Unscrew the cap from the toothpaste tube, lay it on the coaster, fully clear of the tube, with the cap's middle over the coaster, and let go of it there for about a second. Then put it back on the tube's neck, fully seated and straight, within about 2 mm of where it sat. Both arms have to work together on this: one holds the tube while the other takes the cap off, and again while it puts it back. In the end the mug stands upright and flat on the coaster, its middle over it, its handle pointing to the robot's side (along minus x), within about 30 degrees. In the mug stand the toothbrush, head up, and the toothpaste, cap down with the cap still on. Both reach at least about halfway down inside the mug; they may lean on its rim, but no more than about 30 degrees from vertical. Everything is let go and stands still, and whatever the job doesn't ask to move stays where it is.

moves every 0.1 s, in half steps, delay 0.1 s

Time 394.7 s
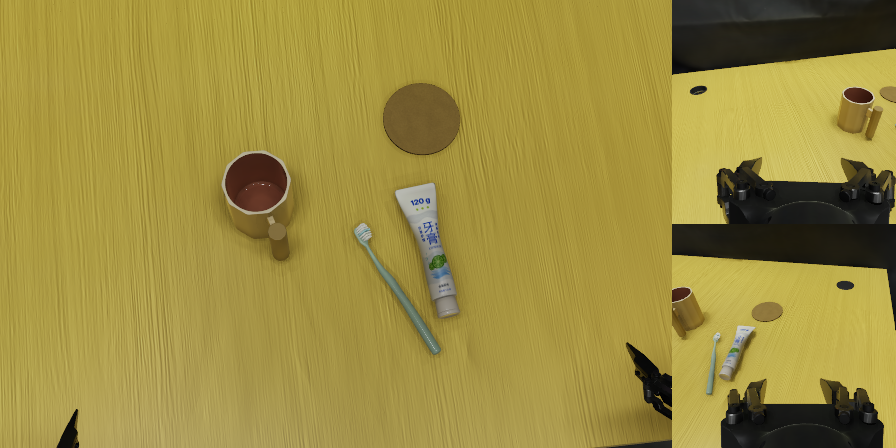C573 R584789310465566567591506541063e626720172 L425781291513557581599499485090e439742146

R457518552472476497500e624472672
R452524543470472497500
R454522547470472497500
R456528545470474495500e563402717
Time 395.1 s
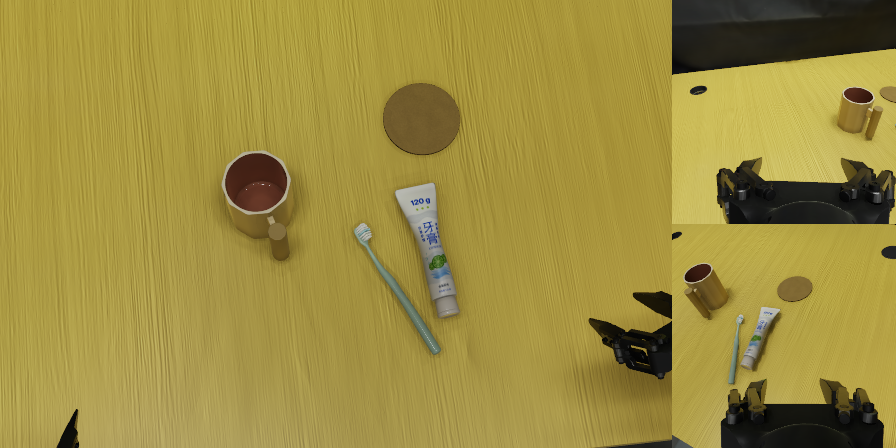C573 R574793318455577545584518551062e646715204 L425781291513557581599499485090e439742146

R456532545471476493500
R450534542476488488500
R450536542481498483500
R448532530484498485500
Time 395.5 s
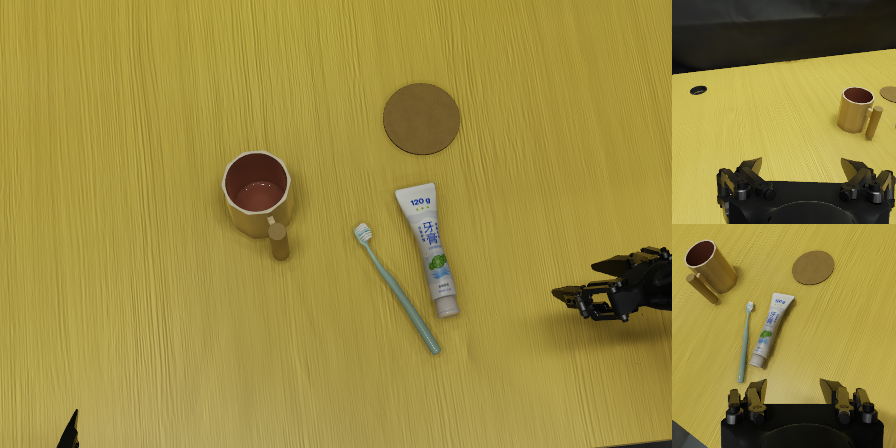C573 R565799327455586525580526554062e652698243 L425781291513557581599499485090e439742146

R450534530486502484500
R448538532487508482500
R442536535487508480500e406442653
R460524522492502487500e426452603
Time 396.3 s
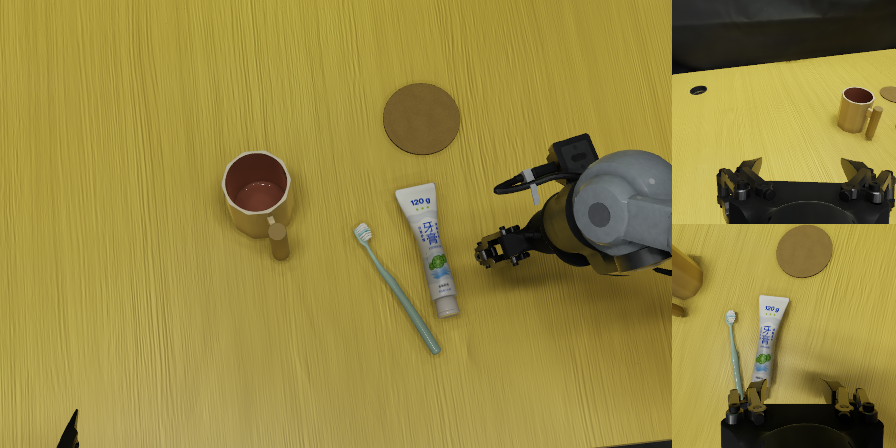C573 R547811340478596514592516537062e625681292 L425781291513557581599499485090e439742146

R457524525494504487500e408486564
R461528530492510485500
R454526533494508485500
R457522525496506489500
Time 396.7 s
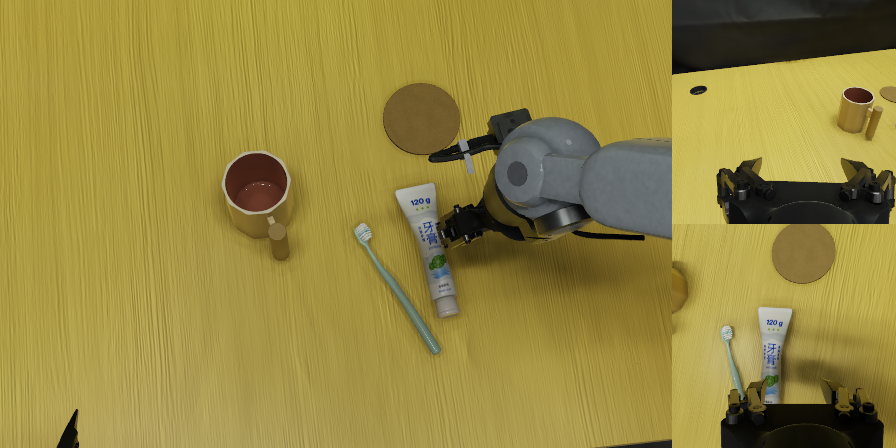C573 R540816345488599509595509530062e608680305 L425781291513557581599499485090e439742146

R471514515497502493500
R480512511499502494500
R482512511499504494500
R478510513497504495500
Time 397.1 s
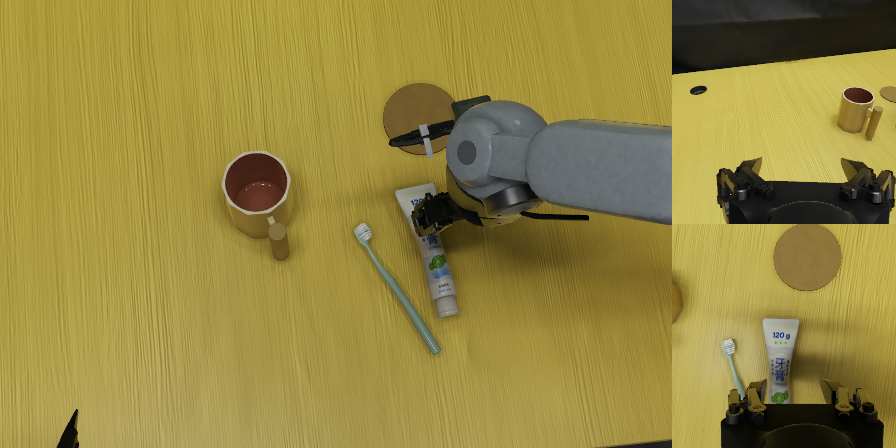C573 R535819348494600508596504527062e598683310 L425781291513557581599499485090e439742146

R482508511499504496500e484526510
R486508510499502496500e493530507
R485510504498502498500
R489508508498504498500
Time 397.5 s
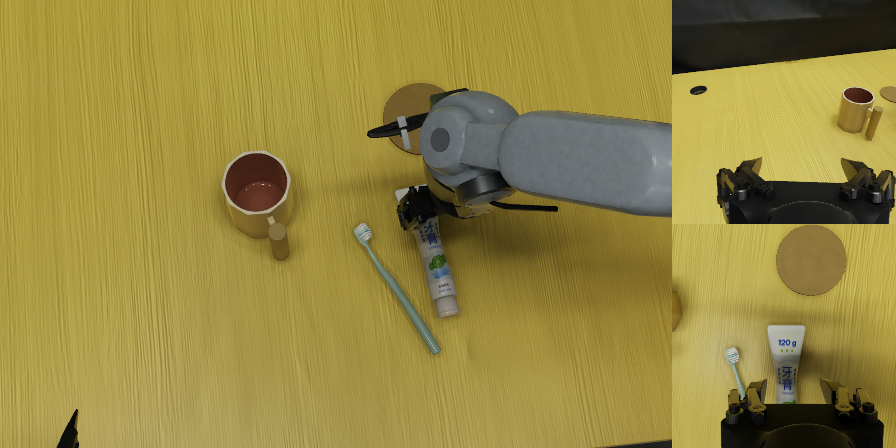C573 R532821350498600506597501524062e594686312 L425781291513557581599499485090e439742146

R487506506
R491504507500500498500e500524502
R493504503e504528501
R494504499
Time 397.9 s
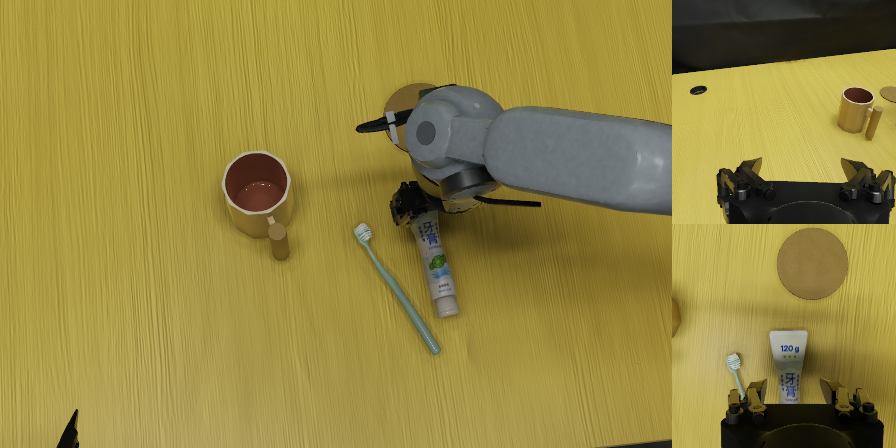C573 R529822351499600506597500523062e592689313 L425781291513557581599499485090e439742146

hold
hold
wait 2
R500510502
R500520502
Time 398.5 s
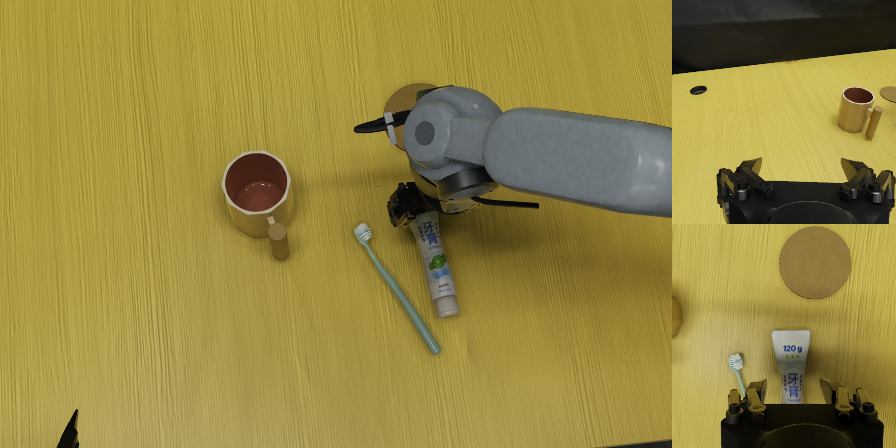C573 R530823351499600506597500523062e593691313 L425781291513557581599499485090e439742146

R498540500
R498554500e491550503 Le473474491
R501552496e494552501 Le467468491
R497544493 L503504496
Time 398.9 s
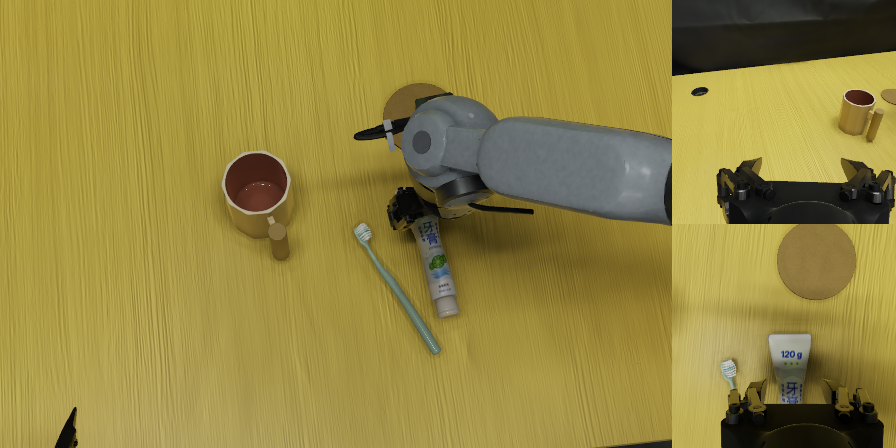C573 R530830352499600506597499523062e592697313 L425781291513556582599499485090e437740145

R498526498
R496512499 Le473472493
R496504501498500500460 Le473472493
R496502501498500500460
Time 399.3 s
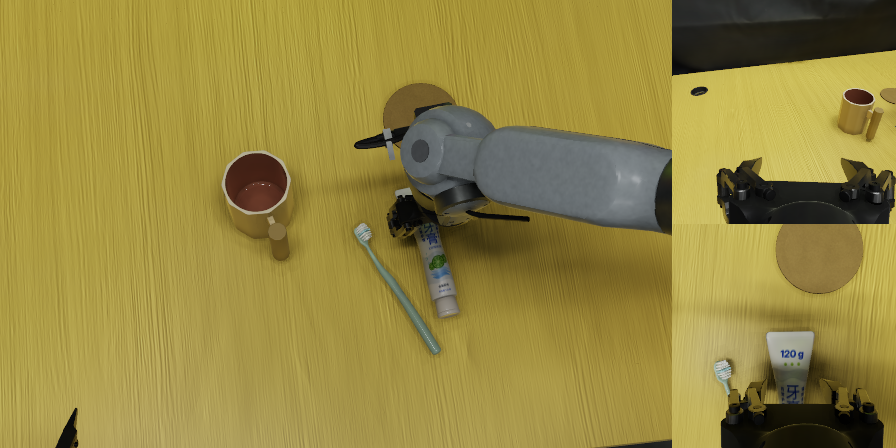C573 R530835352499600505597499523056e591701313 L425781291513556582599499485090e435737145

R496500499500500500460e502510498
R496500497500500500466e504508499
R496502497500500500466
R498500500500500500466
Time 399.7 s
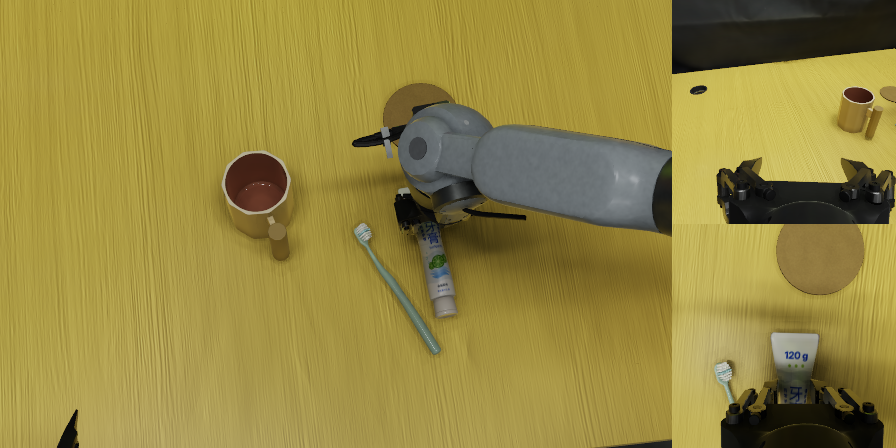C573 R529835352500600505597499523035e591702313 L425781291513557581599499485090e433736145

R500486500 L513502508500504502464
R500474500 L526504516501510506464
R502458500500502500490 L544506528503518509475e442490521
R500450500500506502490 L557508534502522511493e424488530
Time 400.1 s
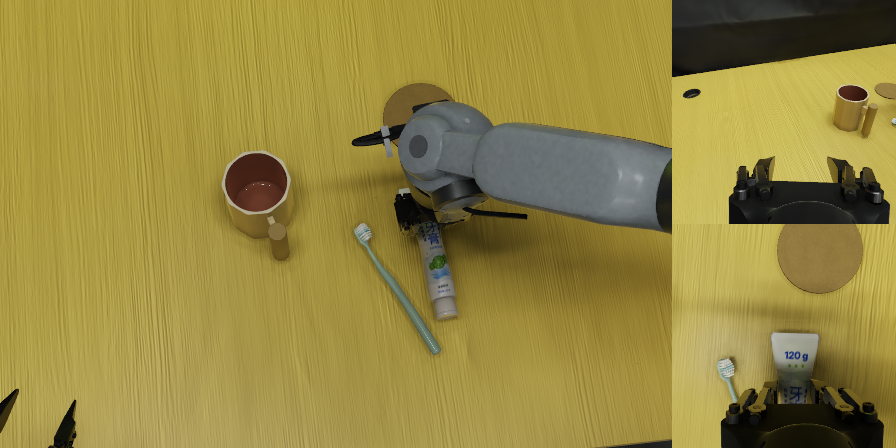C573 R530832351500600505597499523035e592700313 L428782293516557581598502480058e429736146

R500452502499506504490e530488491 L558510530500520510500
R504464501497512506490e535504487 L560508532503520509500
R507478493495520507490 L563508537505524509500
R510486489495522507490 L563510537504524511500e421500560
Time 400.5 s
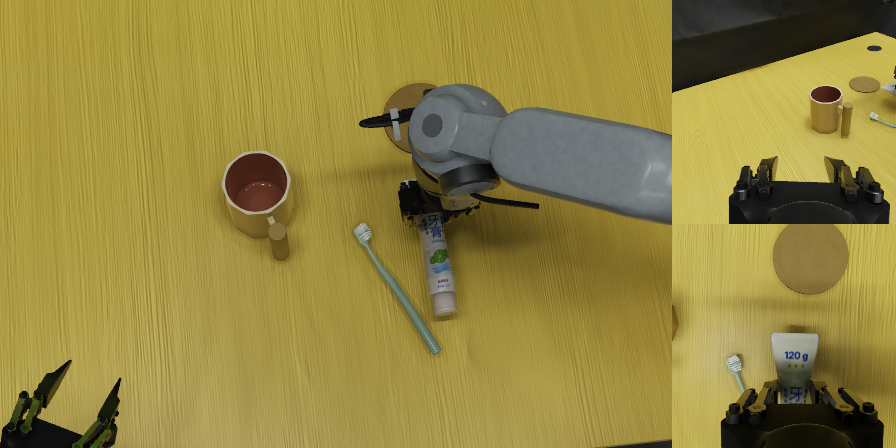C573 R530824350497600503599502515035e597698311 L441784300524557579593509465055e416735154

R510488489493522507490 L559512536504522511500e420496568
R510490491491522507490e537530482 L563514535504524511500
R511490494493524505490e542544477 L561514536504524511500
R508494489492526509490 L561512536506524511500
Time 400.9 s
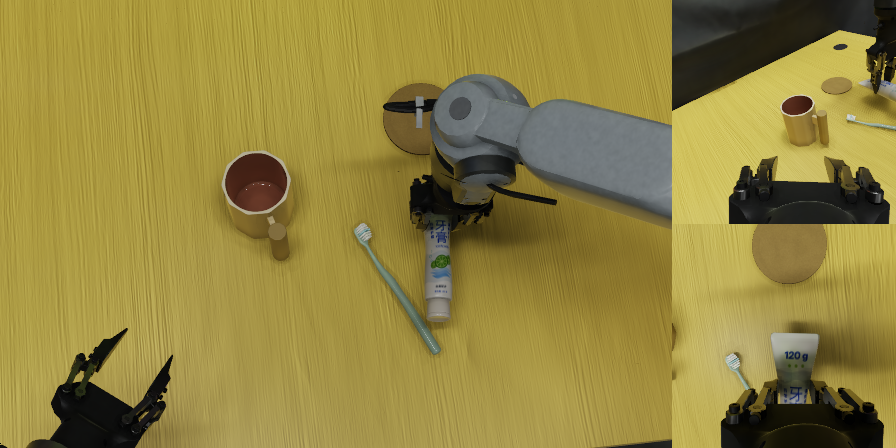C573 R532822348492600498600507497035e605703308 L456786308534556575583519448055e400737170

R508496487492524509490 L559512538506522511500
R508496489492524509490e545574461 L561512536507522509500e459514587
R502496490493524515490e546568457 L559512538507524509500e463512587
R497498493495526517490 L559514536506526511500
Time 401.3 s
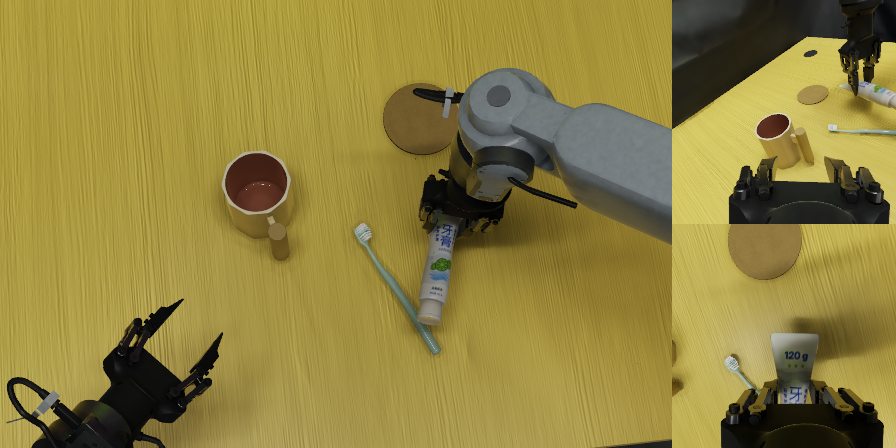C573 R532821346484599494597515480035e613713301 L469788316542555572571528436055e393741186

R505500497498522514490 L550510530507522509500
R501498496497524518490 L542508525505526507500
R499498496496530522490e544556442 L545508524503534505500
R499500496496532526490 L537508524505536505500
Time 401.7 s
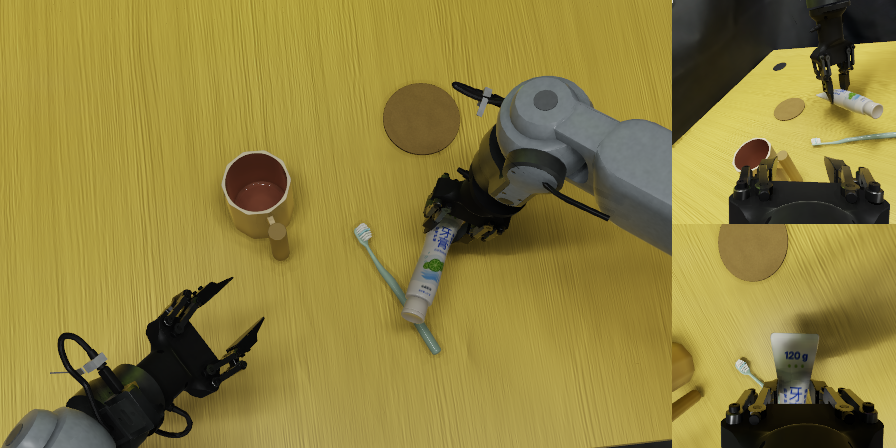C573 R532820345473596496591524465035e619720294 L479789320552555565557534425055e391744198

R501502494494530525490 L531508521505536505500
R503500494492530525490e527576425 L527508519505536505500
R501500496490532527490e517584422 L529506521506536503500
R499502492488530526490 L531506521506536501500
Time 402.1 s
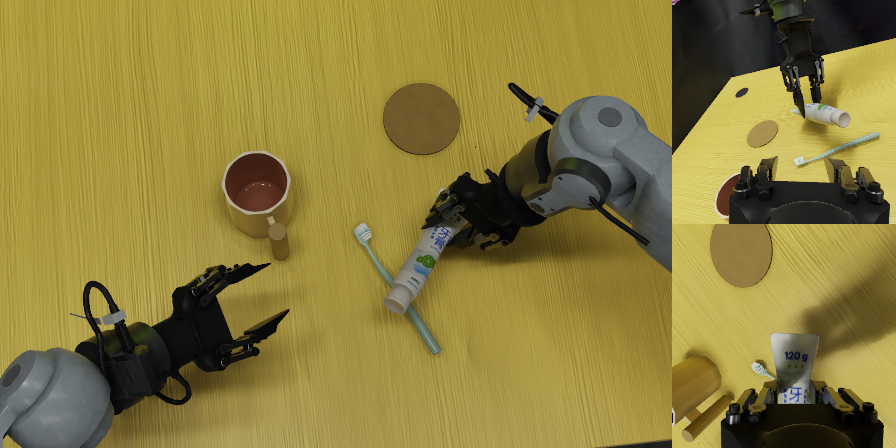C573 R530819345455589500575538446035e626734281 L487790323567554550533539414055e390747211

R501504492488528526490 L531506523508536499500
R499502494488528526490 L531506521509536497500
R497504493485528528490 L531506521509534497500
R493502493485526530490e452596421 L531506521511534496500
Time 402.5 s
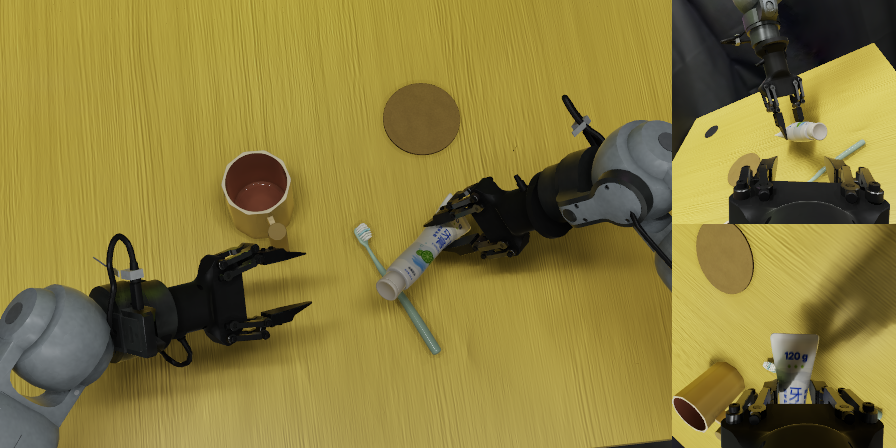C573 R530819345439579504555546430035e625749267 L494791325580551532508544411055e394751223

R493502493483526530490 L533506522511534496500
R491500494483524528490 L529510521509532495500
R495500495484520524490e432568448 L527506521509528493500
R494498497489516520490e439552462 L517506517505520495500
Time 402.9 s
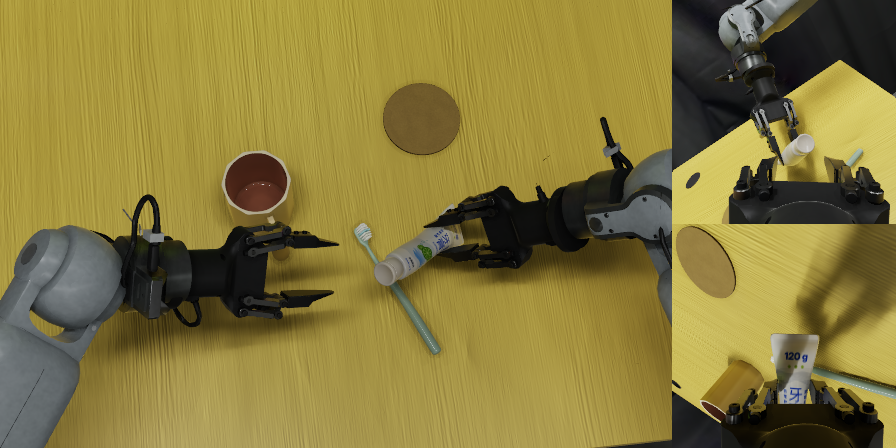C573 R530819343427567507534545418035e615764254 L502792328588546515487552415055e400755236

R494498501491512517490 L514504512505516497500
R496500499492510513490 L513502510505514497500
R500498500494508511490 L513502508505512497500
R500500498494506509490e464522486 L511504508503510496500
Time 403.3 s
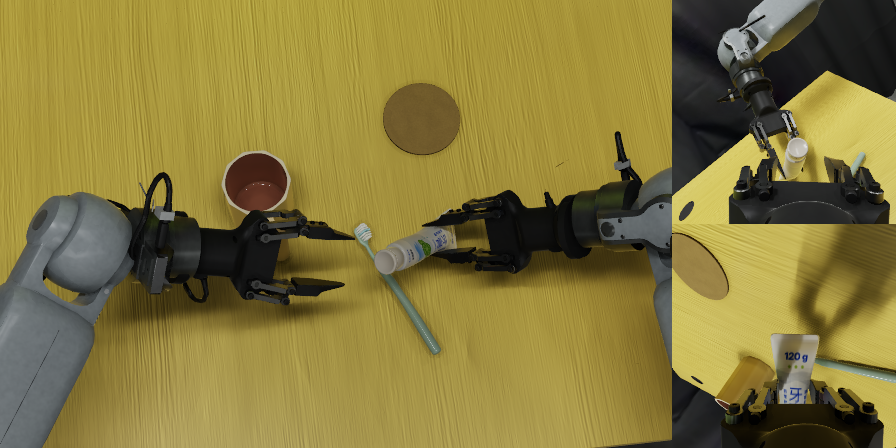C573 R528819343420560509522543413035e607771249 L505792330590543505478556420055e404757243

R500500500494506509490 L511502508503510496500
R498498500497504506490 L507502507502506498500
R502500498495504505490 L507500505503506496500
R502500498495504505490e479510494 L510502504503508496500
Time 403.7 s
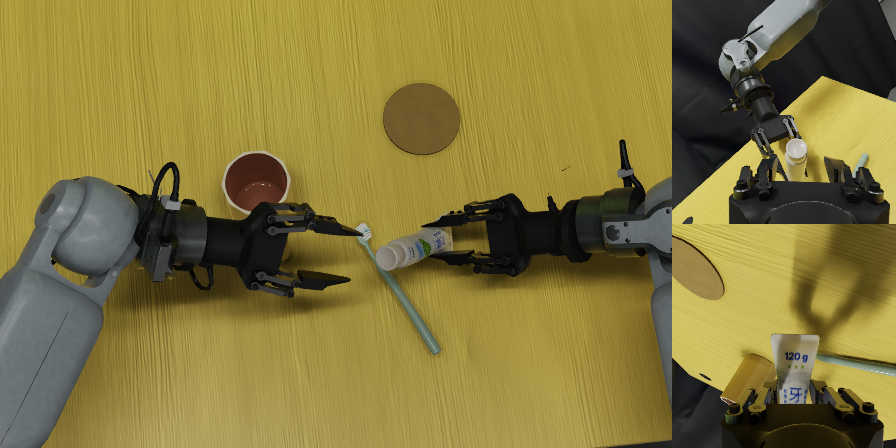C573 R528819343417556510517541410035e602774247 L507792331591540500474558423055e407758247

R502500500497504504490 L507502505
L501500504
hold
hold
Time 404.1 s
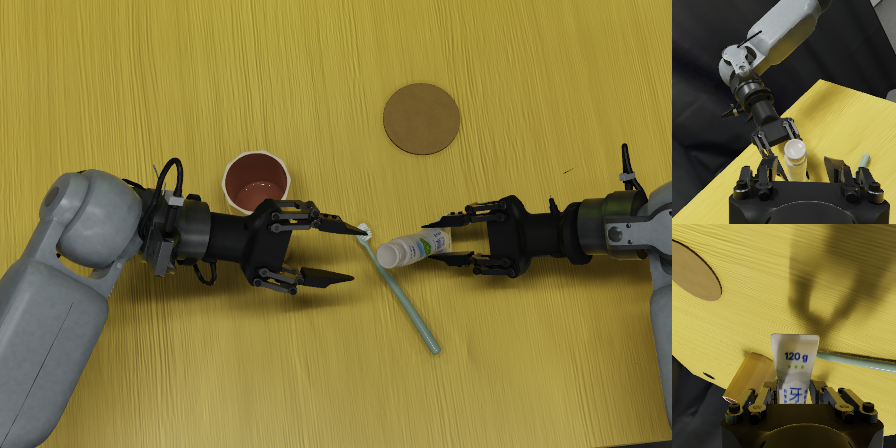C573 R528819343417554510515540410035e600775246 L508793331592540499473559424055e408758249

hold
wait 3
L510502502498502500500
L518504503
L534510506494502497500
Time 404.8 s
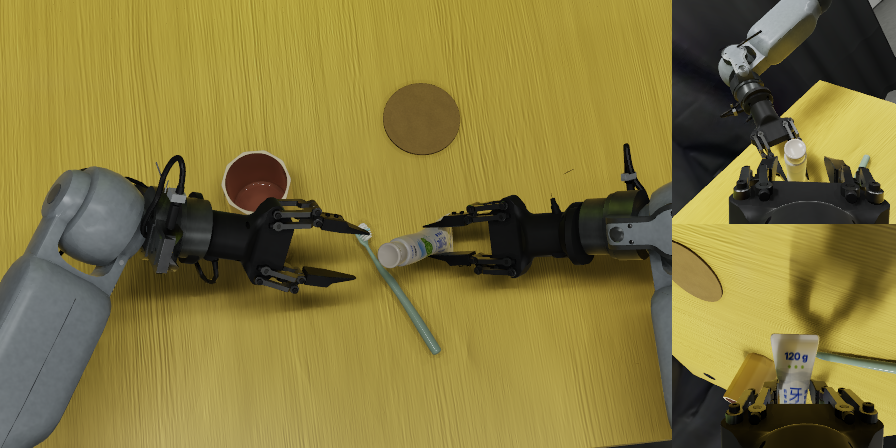C573 R528819343417554511515540410035e600775246 L509793332592540497473558424055e409758250

L541518509492502499500
L540518505494502499500
L530514503
L518510501
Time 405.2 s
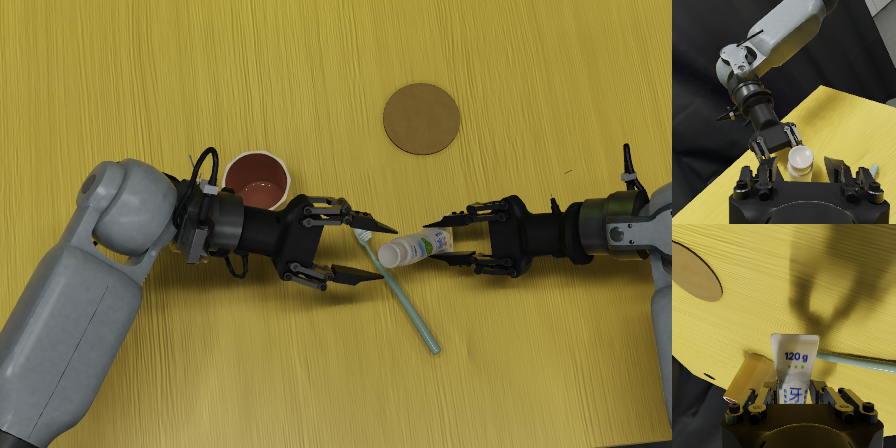C573 R528819343417554511515540410035e600775246 L517795333592538494472556422055e414760253

L510506500
L504504501498498500460
L502502500498498500460
L500502500500500500460
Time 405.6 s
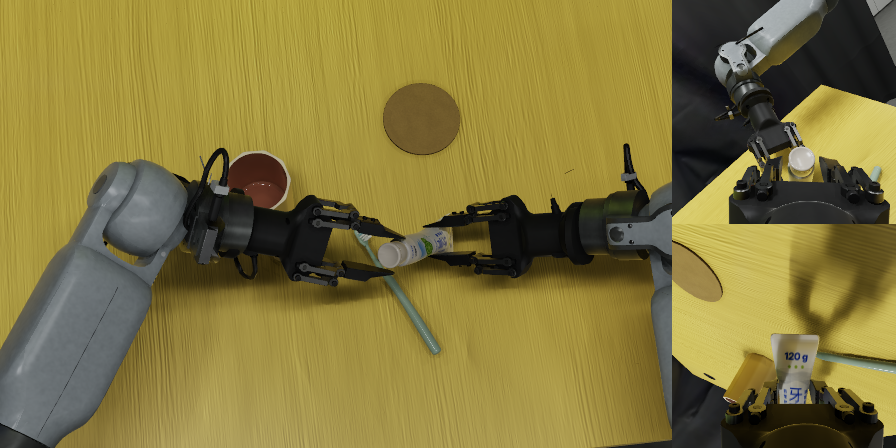C573 R528819343417554511515540410035e600775246 L518796333592538494472556422036e416761254

L500502500500500500473
L500502500500500500473
L500500500500500500473
L500500500496494497490
L500500502494490497490
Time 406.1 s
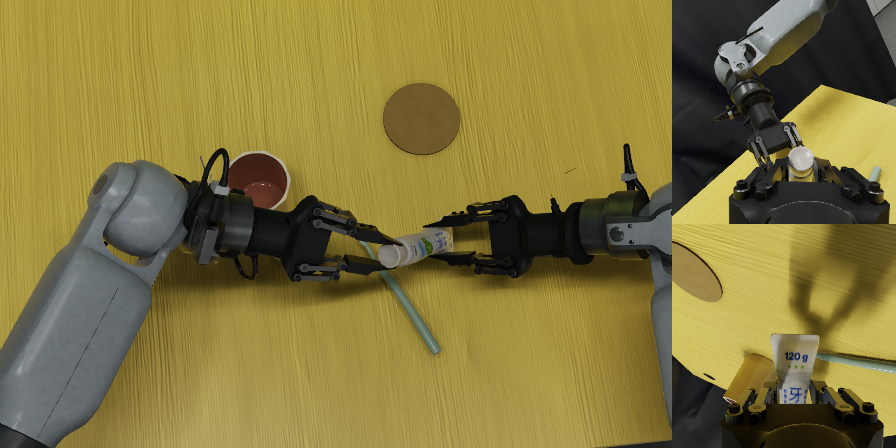C573 R528819343417554511515540410035e600775246 L518796333592538495473555421028e416761253

L500500500489482492490
L500498502484474487490
L498500502482470485490
L498498500482470487490
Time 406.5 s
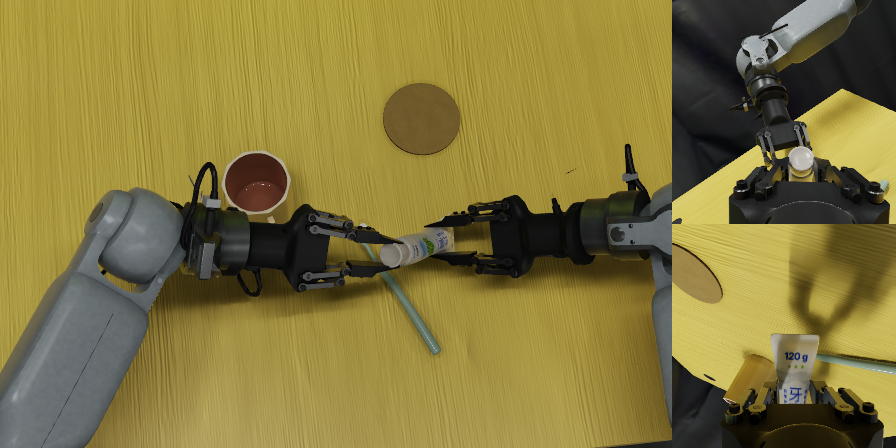C573 R529819343417555511515540410035e600775246 L519796333595531505489549414028e414764247

L498498500480470487490
L498498500480470485490
L496498501482470485490
L496500499482470487490
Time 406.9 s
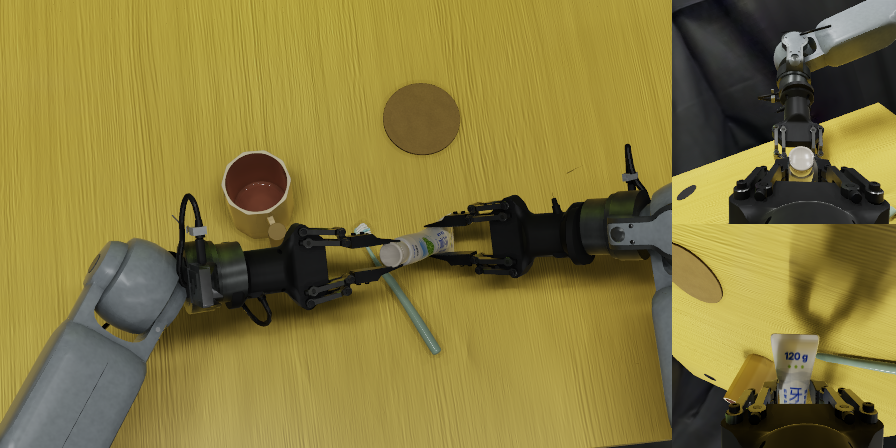C573 R529819343417554511515540410035e600775246 L519796334595523523514536408028e414767235

L498498500480470487490
L498498500480470487490
L498498502482470487490
L498498502482468485490e527520437
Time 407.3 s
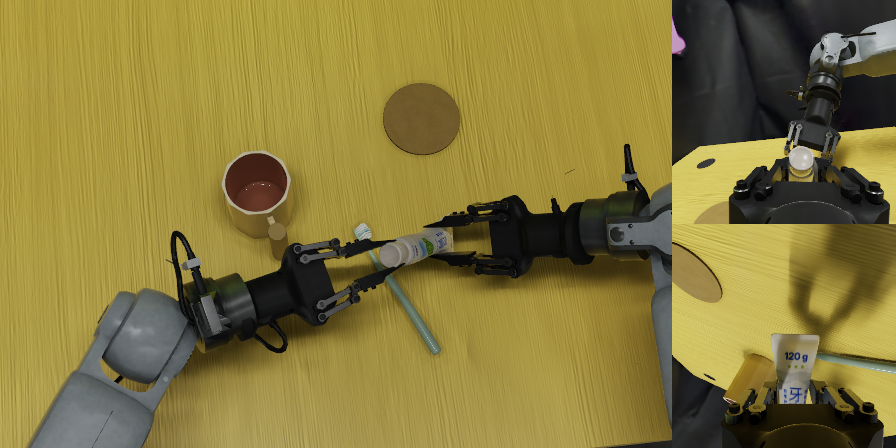C573 R528819343417554511515540410035e600775246 L519796334590518540537520409028e415770224

L498498502482468485490e533520436
L498498502480470485490
L496496501480470485490
L496496499482468487490
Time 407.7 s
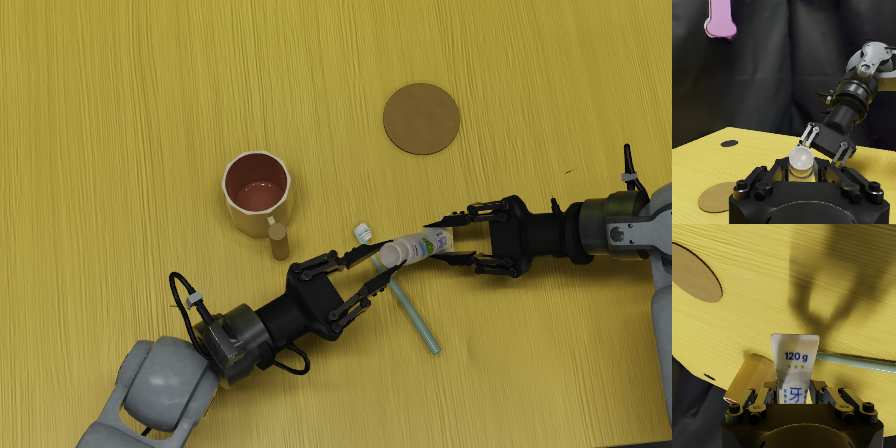C573 R528819343417554511515540410035e600775246 L518796334580516557558502418028e421773212

L496496499482468487490
L496494499480470485490
L494494501482470485490
L494494501482470487490
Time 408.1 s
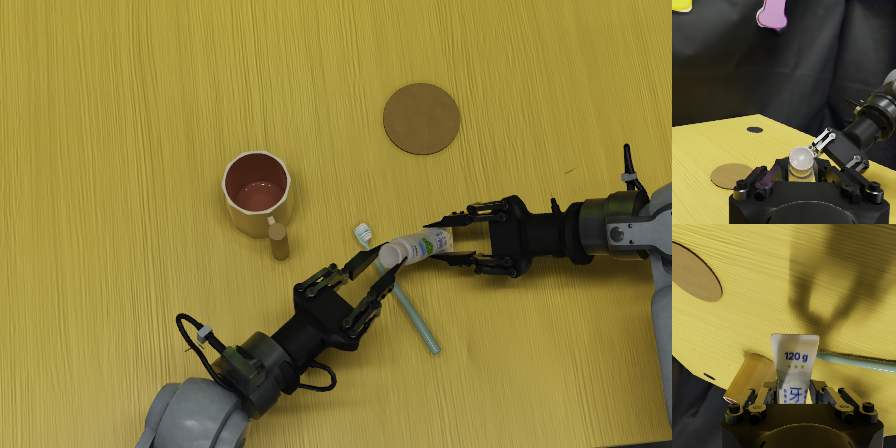C573 R528819343417554511515540410035e600775246 L518796335567518572574485435028e429776201

L490488496486478490490
L487480494491486492490
L481472491497492495490
R502502502 L480464489
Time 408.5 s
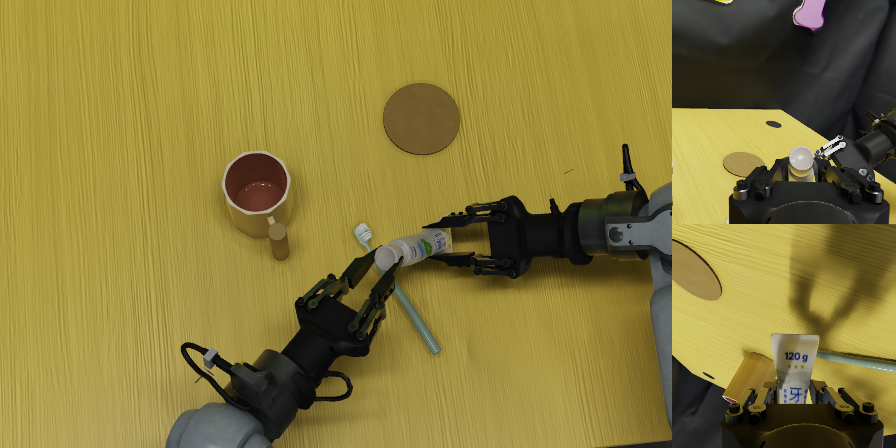C573 R528818343417554510515540410035e599775246 L516793333557520579581473448028e436776194

L483474491
L488484496
L492494497
L494496499
